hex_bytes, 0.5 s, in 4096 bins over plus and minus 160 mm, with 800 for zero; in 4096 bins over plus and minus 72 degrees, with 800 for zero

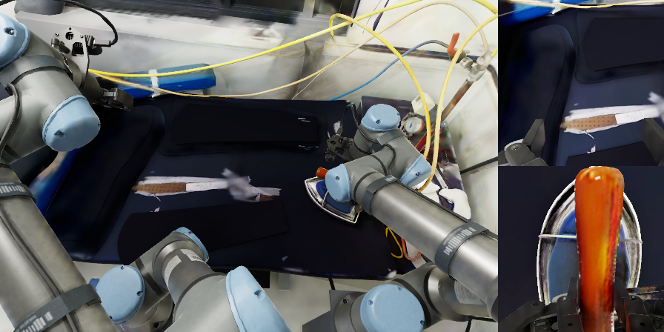R 313 798 454, 0 100 -1, 44 1 90, 33. L -326 498 495, 3 87 48, 100 1 -8, 87. Camera 922, 1 84 55, 100 -1 0

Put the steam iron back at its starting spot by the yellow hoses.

7FC80584280080B832FEE80080080080080080000D
